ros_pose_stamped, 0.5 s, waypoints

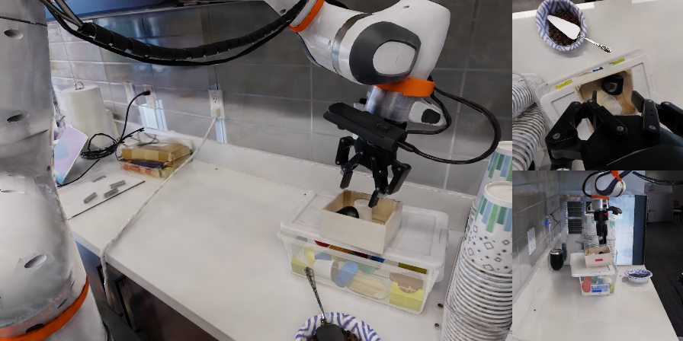R 524 -133 225, -11 21 -97, 16 97 20, 66. Camera -28 -399 552, 65 64 -41, 68 -73 -8
pose: {position: {x: 0.5241, y: -0.1328, z: 0.2246}, orientation: {x: -0.074, y: -0.990, z: -0.104, w: 0.063}}
gripper: {position: 0.0658}

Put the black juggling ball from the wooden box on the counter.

pose: {position: {x: 0.5314, y: -0.1303, z: 0.2216}, orientation: {x: -0.064, y: -0.989, z: -0.117, w: 0.064}}
gripper: {position: 0.0664}
